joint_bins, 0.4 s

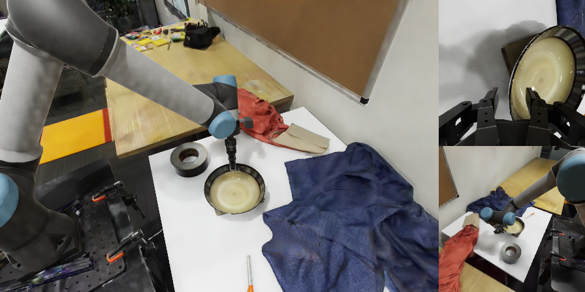R joints -185 -47 98 -127 -117 28, 580 -26 71, -25 -43 -87, -43 -75 50, 38. Camera 308 -492 711, 31 63 -71, 84 -53 -10

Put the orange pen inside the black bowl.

129 122 125 137 128 129 114
